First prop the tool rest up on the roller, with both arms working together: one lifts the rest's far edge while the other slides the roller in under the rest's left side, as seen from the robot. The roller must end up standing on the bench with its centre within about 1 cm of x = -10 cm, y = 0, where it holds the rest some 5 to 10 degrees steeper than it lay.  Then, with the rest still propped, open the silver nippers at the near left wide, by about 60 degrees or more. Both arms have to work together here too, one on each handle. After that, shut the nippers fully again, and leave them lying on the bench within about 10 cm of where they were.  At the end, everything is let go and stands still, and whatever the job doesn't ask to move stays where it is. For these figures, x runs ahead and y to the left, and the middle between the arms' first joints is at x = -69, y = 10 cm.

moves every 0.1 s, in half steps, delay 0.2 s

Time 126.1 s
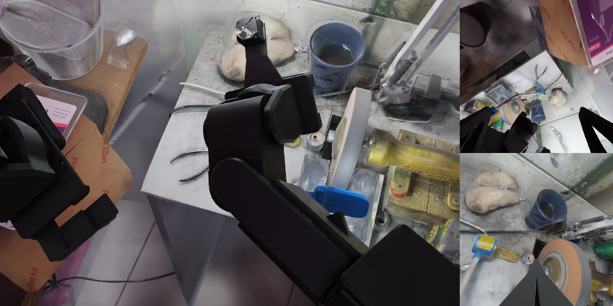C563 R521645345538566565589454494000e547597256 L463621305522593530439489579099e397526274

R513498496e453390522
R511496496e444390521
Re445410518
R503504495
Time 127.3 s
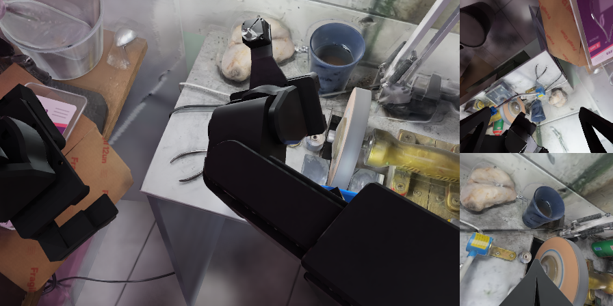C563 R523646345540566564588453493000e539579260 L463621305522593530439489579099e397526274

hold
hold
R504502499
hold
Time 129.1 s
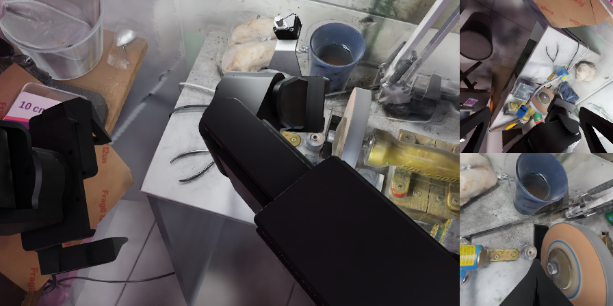C563 R527657347546579540588464469000e527586265 L471626303538587530486473595099e400529276

R511536503494514506500 L508548497509532501500
R511538503497512503500 L508548499507534502500
R512534498496508501500 L509548501507534502500
R508530499496506499500 L510546509511532501500
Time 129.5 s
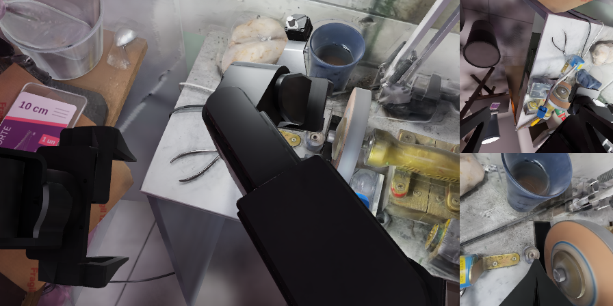C563 R529662349548581533586465462000e522592266 L474634300545586525513466593099e404533280

R508532497 L511546507511532501500
R508532499 L510546505509532501500
R509530497 L511546507511532501500
R511528496 L510546509511532501500e518538523
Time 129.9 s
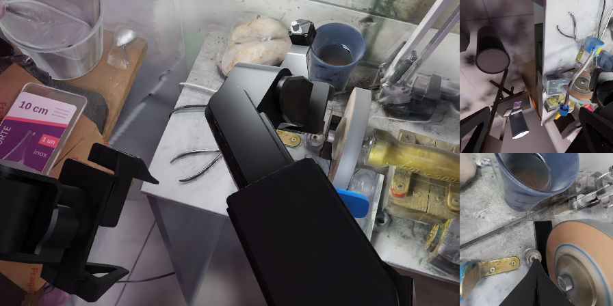C563 R530665349548582531585465461000e519595267 L475641299551584519534460585099e407537283

R507520496 L506532511504518501500e508528518
R503518497 L508526512504512499500
R501518497 L509520514508518497500
R503520497 L508530510506518500500
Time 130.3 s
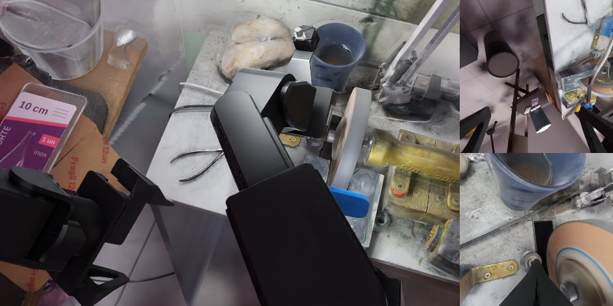C563 R531668350548582531585465460000e518597267 L477648298554583513551455573099e411542287

R503518495 L503524509504510501500
R503516495 L505518509504508501500e530504501
R501516496 L506514511504510501500e533502497
R501518496 L506518511507512502500
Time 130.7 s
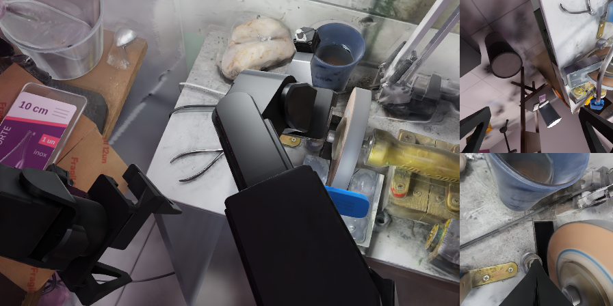C563 R532669350548582531585465460000e517598267 L478652298556582509559453565099e413545288

R498520494 L508512516508512499500
R501518496 L504518513506510500500
R501516496 L505518509504508501500e535506499
R501514496 L505512509e530502496
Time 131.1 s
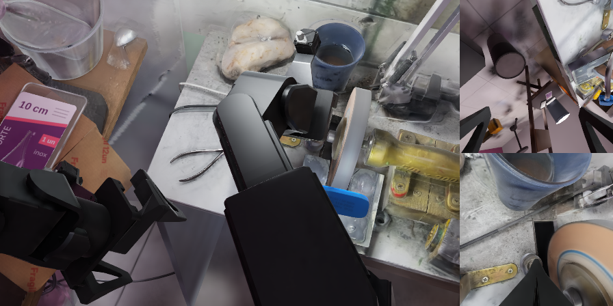C563 R532670350548582531585465460000e516599267 L478654297556582506566451557099e418545288

R498512494 L502506512
R498512494 L504496518
R499512496 L504496518
R499512496 L503498516
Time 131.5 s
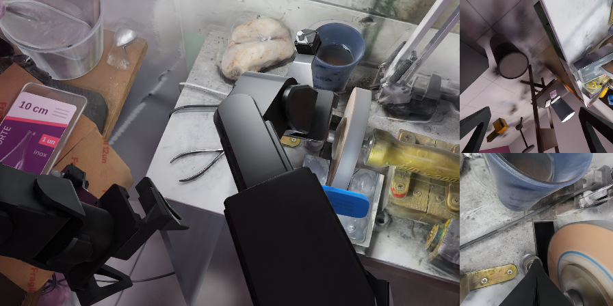C563 R532670350548582531585465460000e516599267 L478656296556583504568451554099e422546288

R499506498 L502498512
L500498506
L499500504
hold
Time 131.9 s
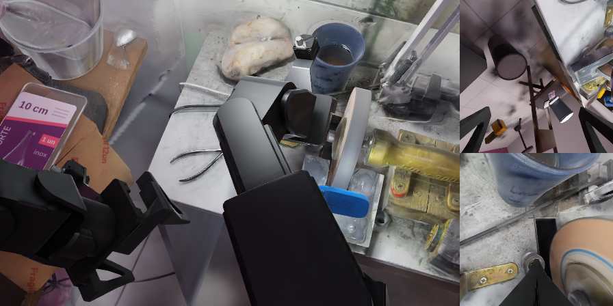C563 R532672349548582530585465460000e516600267 L479656298556582506567450555099e422546288

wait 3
R504508499499500498500
R510514499
R508522497
R507522496
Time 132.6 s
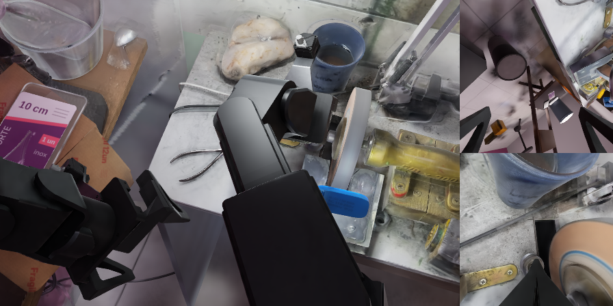C563 R532672350548582531585465461000e515601267 L479656298556582506567450555099e422546288

R500520494
R497518492
R497520491
R496522489
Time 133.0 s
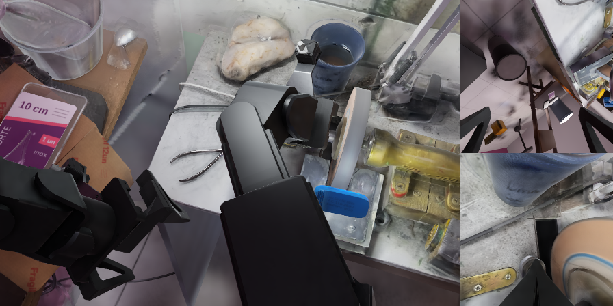C563 R533675349549582530584464460000e514603267 L479656298556582506567450555099e422546288

R494518487494498502500
R491516486489496506500
R488516483487496511500
R487516481485498511500
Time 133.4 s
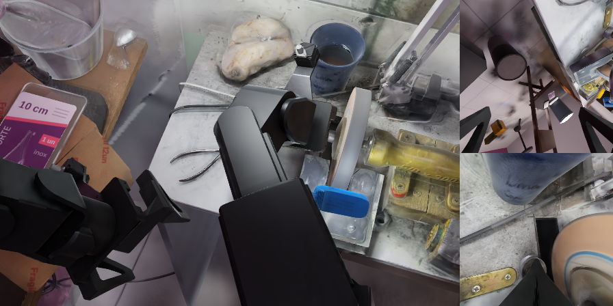C563 R532676349549582530585464460000e514603267 L479656299556582506567450555099e422546288

R489516479483498512500
R489516480485498513500
R495514485491500510500
R500514487496500506500
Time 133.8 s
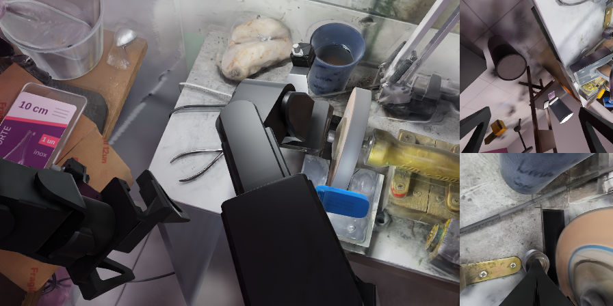C563 R530676347543587524587466465000e515602267 L479656299556582506567450555099e422546288

R503514489
R503514489
R503514489
R503514489
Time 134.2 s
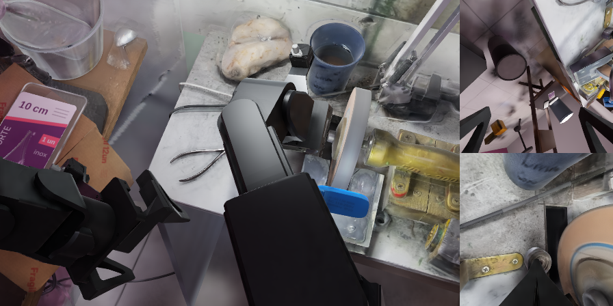C563 R529676346542588523588467467000e515601267 L479656299556582506567450555099e422546288

R503514491
R501514491
R501514491
R501512491
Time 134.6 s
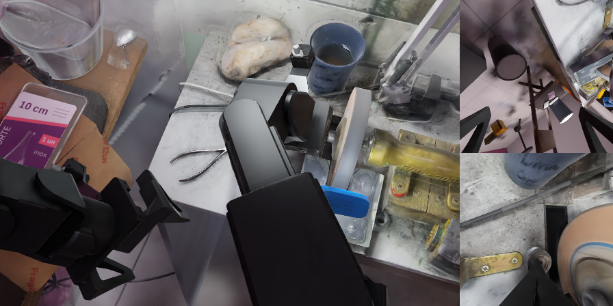C563 R529676346541588523588467467000e516601267 L479656299556582506567450555099e422546288

R501512491
R502512493
R502512493
R502512493
R502512493
R502512493
R501502496
R500490500500500500500
R507488508504496492500
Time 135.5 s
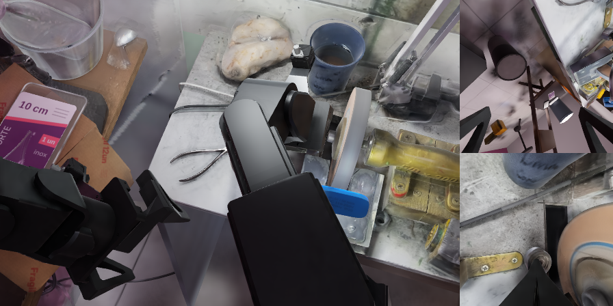C563 R529676346541588523588467467000e516601267 L479656299556582506567450555099e422546288

R512484517508492485500
R518486523512490479500
R519488525511488477500
R518494521509490478500
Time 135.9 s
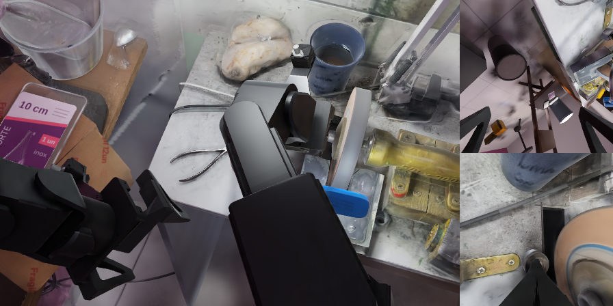C563 R531676347544586525588464468000e517601267 L479656299556582506567450555099e422546288

R520496521510492480500
R507502515506496487500
R500506506503498495500
R498512501e499518496
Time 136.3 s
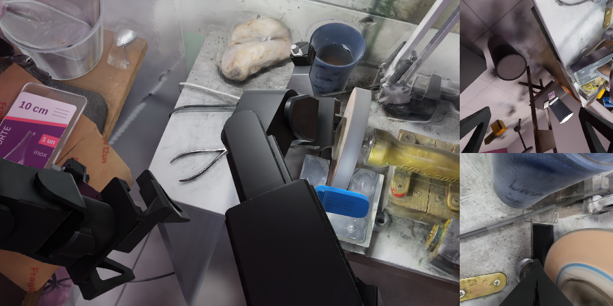C563 R536676350553578533585456471000e515603267 L479656299556582506567450555099e422546288

R497516497
R489522491
R490526489
R487526485492500507500
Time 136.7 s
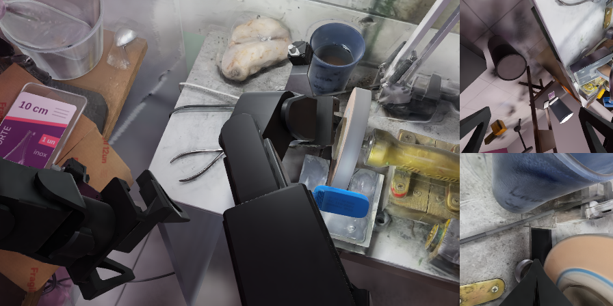C563 R536675351555576535583453471000e514605266 L479656299556582506567450555099e422546288

R483526480485500513500
R479526475481500519500
R479524475479500520500
R475524475481500519500
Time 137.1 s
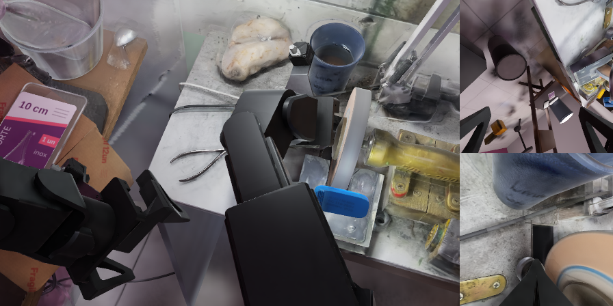C563 R535676350552579532585455472000e515604266 L479656299556582506567450555099e422546288

R473526475483500518500
R469526477481498519500
R465526476480498517500
R470526480487500511500
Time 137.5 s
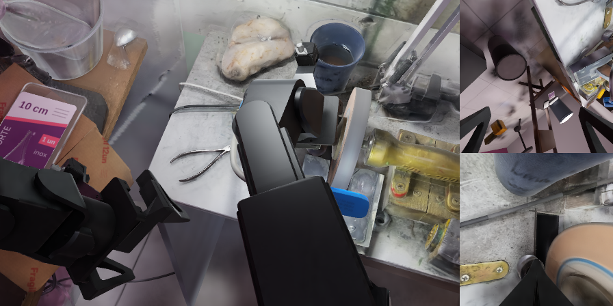C563 R534676347542588521590463476000e517602266 L479656299556582506567450555099e422546288

R473526482490500508500
R468526481488498508500
R466526482487496511500
R463526483489494510500
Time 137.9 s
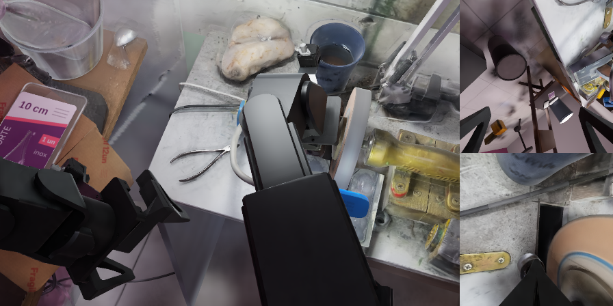C563 R533676345539591515591465478000e517601266 L479656299556582506567450555099e422546288

R458526482489494510500
R458526482488494508500
R462526487492494507500
R465526491494496506500
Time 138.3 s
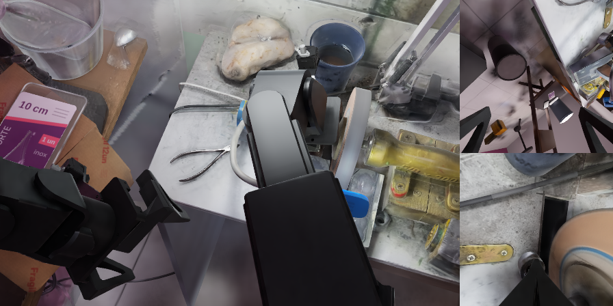C563 R532676343535593511592467480000e517601267 L479656299556582506567450555099e422546288

R467526490496496506500
R467526490495496504500
R467526490495494504500
R467526490495494504500
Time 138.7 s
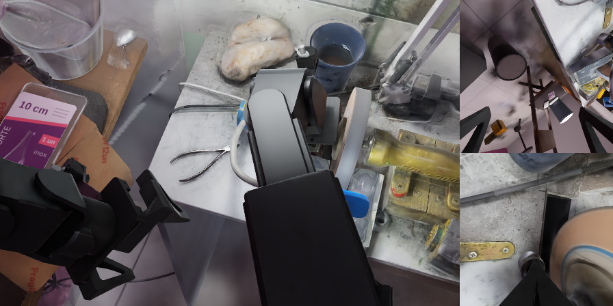C563 R531676343535593510593468480000e517601267 L479656299556582506567450555099e422546288

R467526490495496504500
R467526490495496504500
R467526490495496504500
R467526490495496504500
R467526490495496504500
R468526492495496504500
R468526492497496503500
R500500500500500500500
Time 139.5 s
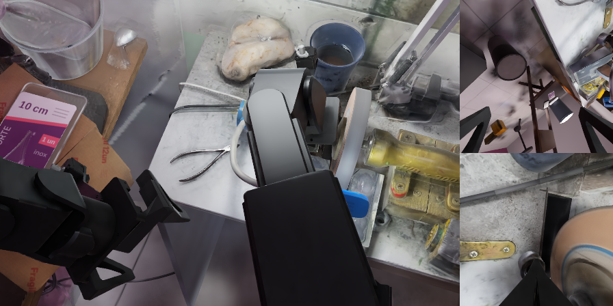C563 R531676343534593510593468480000e517601267 L479656299556582506567450555099e422546288

hold
hold
R494500502
R494500502
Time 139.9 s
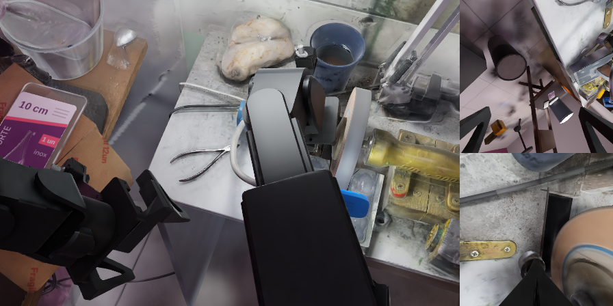C563 R531676343534593510593468480000e517601267 L479656299556582506567450555099e422546288

R496496501501500497500
R501490504
R503490508502490487500
R513490513504484473500
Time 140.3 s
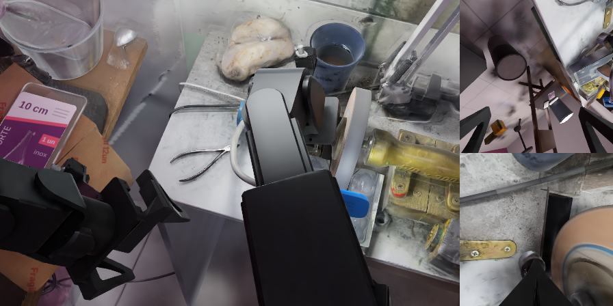C563 R531676343534593510593468480000e517601267 L479656299556582506567450555099e422546288

R515492514504480469500
R517494513504482469500
R508494510502488480500
R504500507501494491500
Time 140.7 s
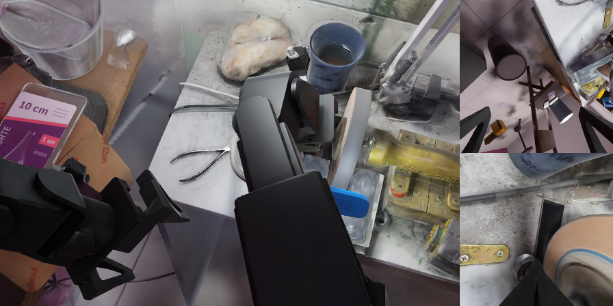C563 R534676344548586515588453489000e516601267 L479656299556582506567450555099e422546288

R501502508502496493500e496512499
R502506506502496493500
R491512503
R494506506
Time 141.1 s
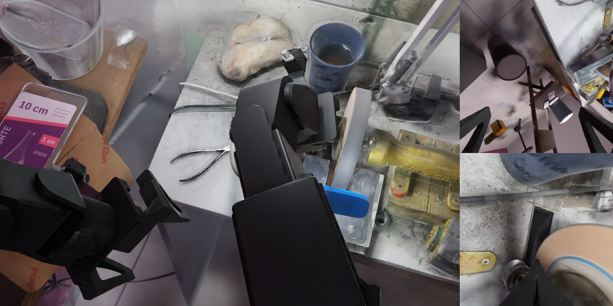C563 R536676345554583518584447493000e515603267 L479656299556582506567450555099e422546288

R496508506
R493506504
R491504503
R491504503
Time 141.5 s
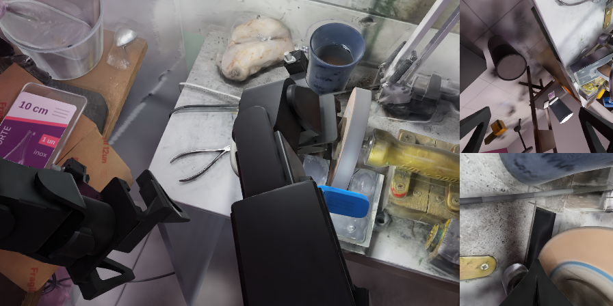C563 R537677345553583517585447492000e514605266 L479656299556582506567450555099e422546288

R490504501
R490504501
R490502501
R490502501
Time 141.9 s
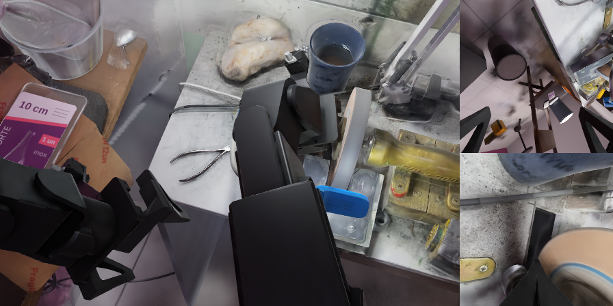C563 R537678346553583517585447492000e513605267 L479656299556582506567450555099e422546288

R490502501
R490502501
R494502500
R496502499
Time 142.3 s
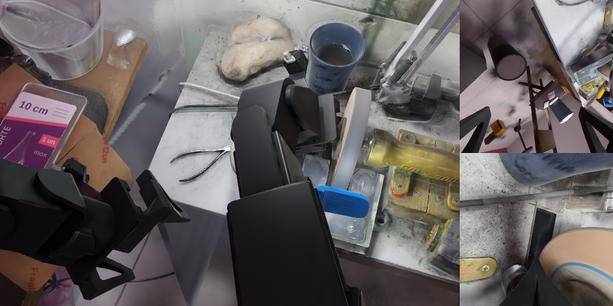C563 R536678346553583518585447492000e513605267 L479656299556582506567450555099e422546288

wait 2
R494502502499500503500
R490502501497498505500
R487502500496500508500
R491502497494498508500e500498500
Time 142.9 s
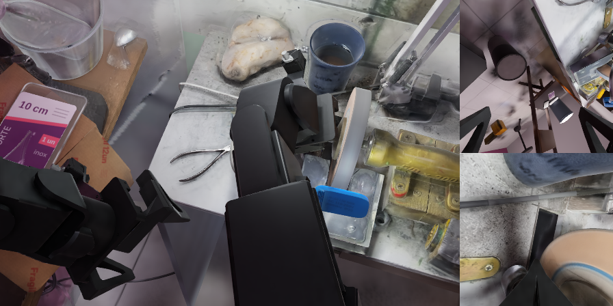C563 R536678346553583518585448493000e512605267 L479656299556582506567450555099e422546288

R490502495494500508500
R487502494494498508500
R492498496494498508500
R492498496492496509500
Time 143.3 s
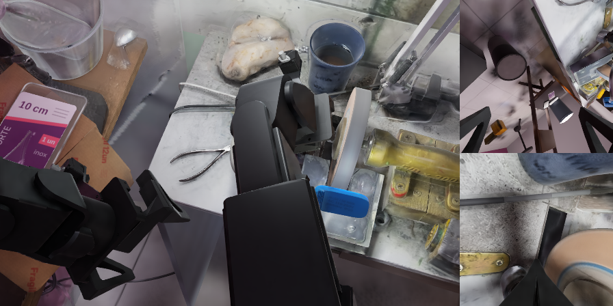C563 R533678345548587515588452495000e511605267 L479656299556582506567450555099e422546288

R501496497494498508500
R508490499497500505500
R518482502
R516480505
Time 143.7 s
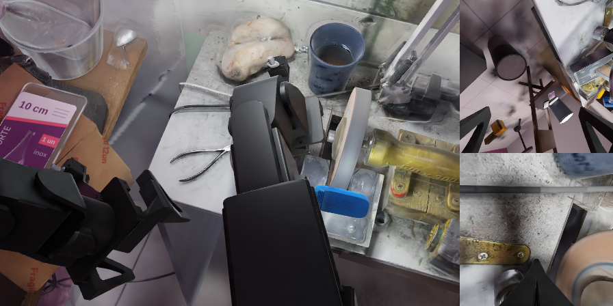C563 R528681344541590512591459502000e512605267 L479656299556582506567450555099e422546288

R522480508
R522480508
R523480507
R523480507504506499500
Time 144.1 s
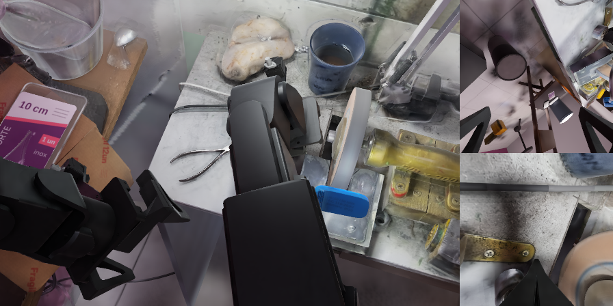C563 R527681344540591512591459503000e512605267 L479656299556582506567450555099e422546288

R522480508
R518488504
R518488502
R516490503
R507494502
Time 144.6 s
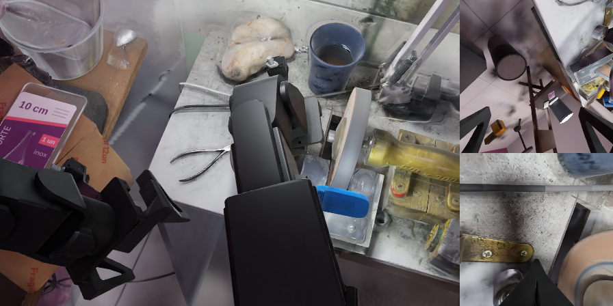C563 R528681344540591512591459501000e512605267 L479656299556582506567450555099e422546288

hold
R494498502
R494498502
R494498502
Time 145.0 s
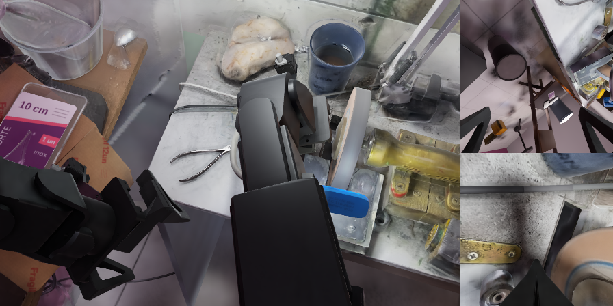C563 R531680344541590512591459500000e513604267 L479656299556582506567450555099e422546288

R494498502
R494500502
R496500501
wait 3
R493496504503502508500
R487494511507506515500
R482490515511510520500
R485488513513512519500
R484492510510510518500
R485498505508506518500
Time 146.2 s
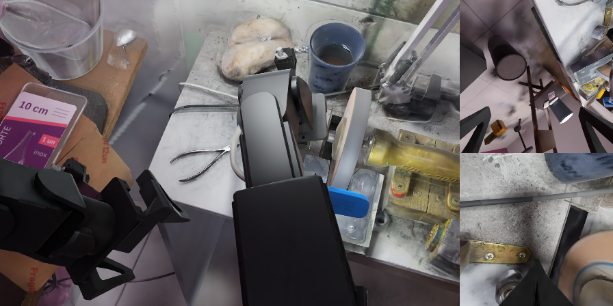C563 R527679346533593515594468494000e514603267 L479656299556582506567450555099e422546288

R486502503508506516500
R485502501508506516500
R485500501510506516500
R483500499508506516500
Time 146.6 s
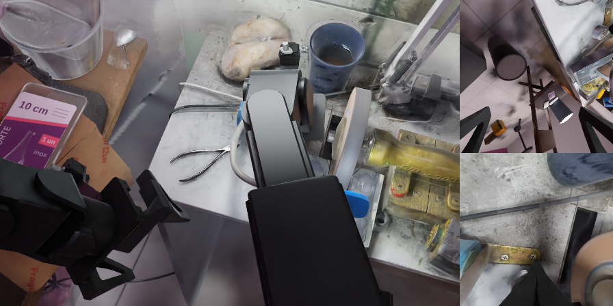C563 R524678347523595519597479487000e519602266 L479656299556582506567450555099e422546288

R483500499508506516500
R482500502507506515500
R487502500503502509500
R497504497
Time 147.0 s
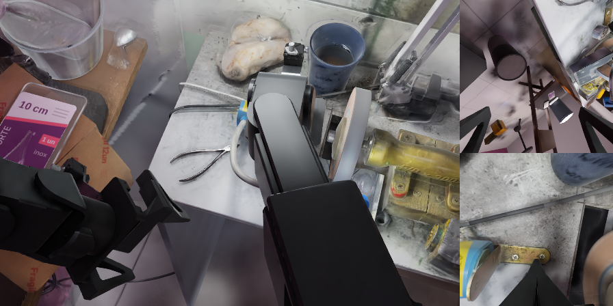C563 R521678348514596525598491480000e524602265 L479656299556582506567450555099e422546288

R501506496
R501506496
R501506497
R501506497
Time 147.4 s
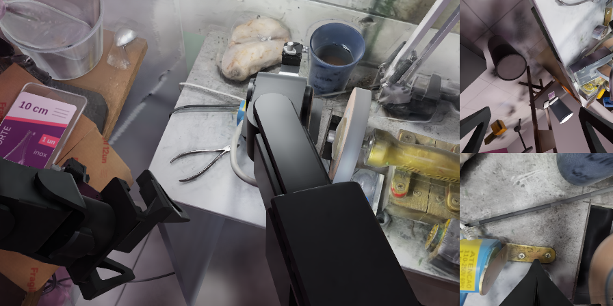C563 R520678348513596525598492480000e525602265 L479656299556582506567450555099e422546288

R504504499
R504502499
R504502499
hold
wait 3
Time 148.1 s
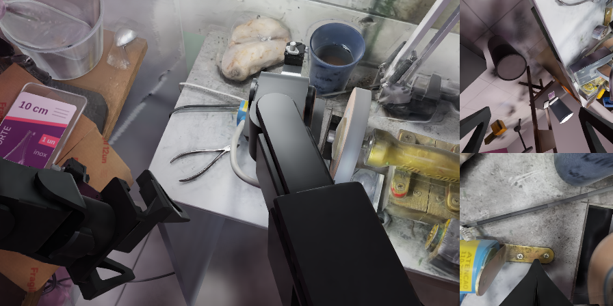C563 R521677348512596525598493480000e525602265 L479656299556582506567450555099e422546288

R501502497500500500514
R503506495497498499510
R503508491494498500508
R501508485492500501500
R502506482489502499500
R501504478487502500500
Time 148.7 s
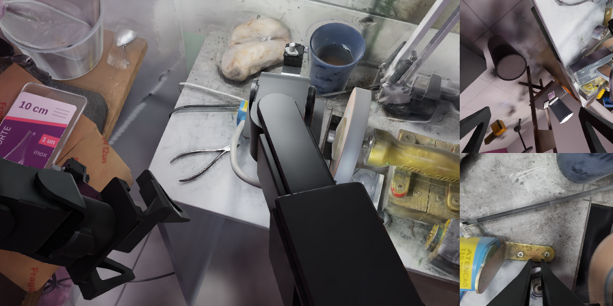C563 R520678347512597524598493481010e526602265 L479656299556582506567450555099e422546288

R499502477485502501500
R498504475485500499500
R496504476485498499500
R496502474484498501500
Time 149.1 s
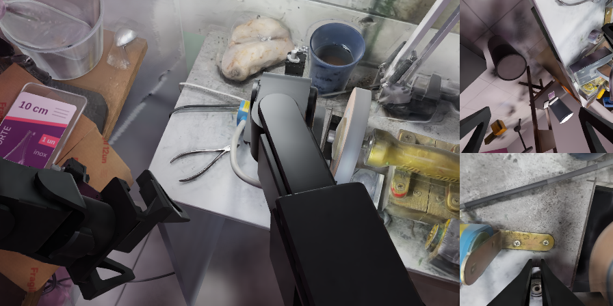C563 R520679343510598514598493479010e526602265 L479656299556582506567450555099e422546288

R494502475484496503500
R496500476484496503500
R500500475484496503500
R501500477485496505500
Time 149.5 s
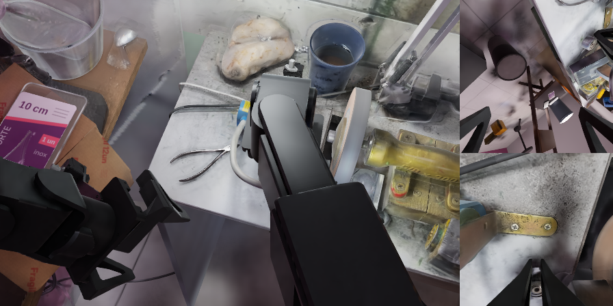C563 R519680337508600503598493481010e526602265 L479656299556582506567450555099e422546288

R502498476485496507500
R503498478487494506500
R504498480487494506500
R500498481490494508500
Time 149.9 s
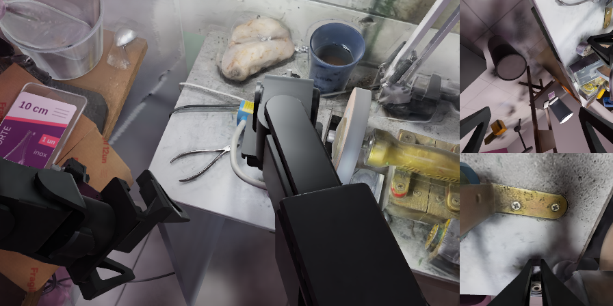C563 R518680332502600491599497485010e527602264 L479656299556582506567450555099e422546288

R498498488493496504500
R504498486493496504500e501486502
R499498485492494507500e499486503
R515496493496494495500
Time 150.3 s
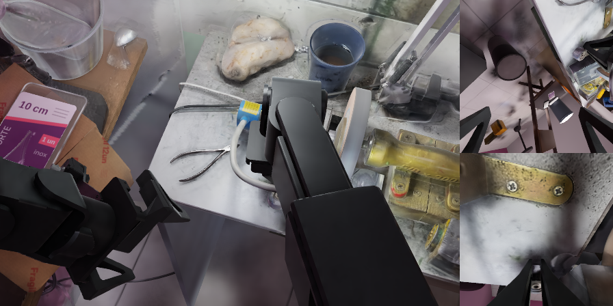C563 R517680329496599485599502488010e528602264 L479656299556582506567450555099e422546288

R511496494497498499500
R506494492495496504500
R504496492497496503500
R504496499
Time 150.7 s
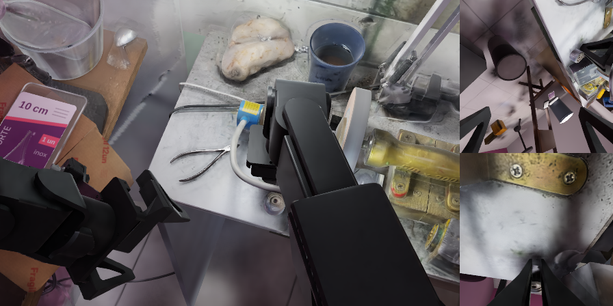C563 R517680326494598481599504491010e528601264 L479656299556582506567450555099e422546288

Re496492501
R499496503e492492503
R507496502500496494500
R501496502
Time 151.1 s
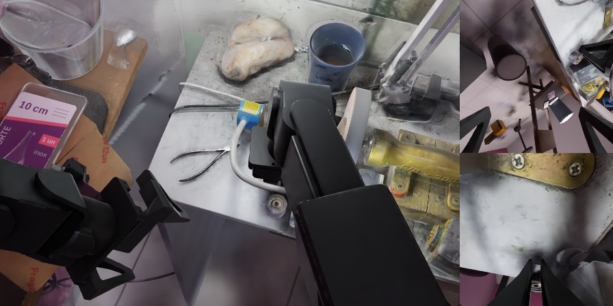C563 R517680326491598480599508490010e529600264 L479656299556582506567450555099e422546288

hold
hold
hold
hold
